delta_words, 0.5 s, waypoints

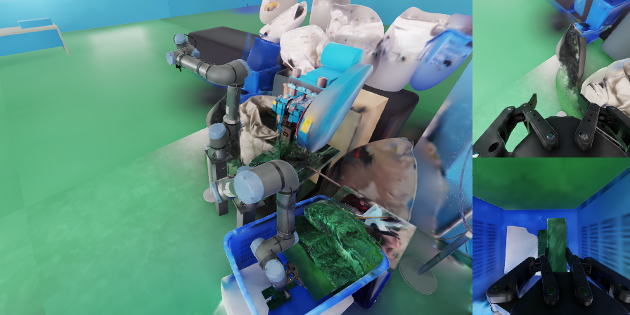R 233 1251 436, 26 96 12, 43 -1 -90, 38. L -387 673 1797, -6 88 48, 100 3 8, 87. Camera 1151, 0 66 75, 100 0 0

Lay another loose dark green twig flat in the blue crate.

R left 2 down 117 near 9 tipaway 1 cw 1 close 38 L right 0 tipaway 0 open 1
